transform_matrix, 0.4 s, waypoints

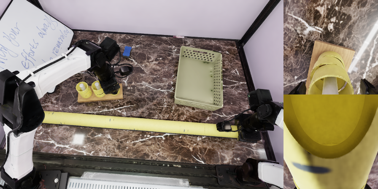R 169 -431 28, -1 -7 -100, 99 -12 0, 64. L 380 119 75, 5 -15 -99, -92 -39 1, 72. Camera 0 5 724, 45 -3 -89, -2 -100 2
right matrix: 0.116 0.993 -0.010 0.169 0.991 -0.116 -0.066 -0.431 -0.067 -0.002 -0.998 0.028; gripper: 0.064
left matrix: 0.384 -0.922 0.051 0.380 -0.909 -0.387 -0.153 0.119 0.161 0.012 -0.987 0.075; gripper: 0.072

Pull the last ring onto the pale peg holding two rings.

right matrix: 0.114 0.993 -0.017 0.180 0.991 -0.115 -0.065 -0.431 -0.066 -0.010 -0.998 0.087; gripper: 0.065
left matrix: 0.382 -0.922 0.064 0.384 -0.908 -0.387 -0.162 0.116 0.174 0.004 -0.985 0.146; gripper: 0.073
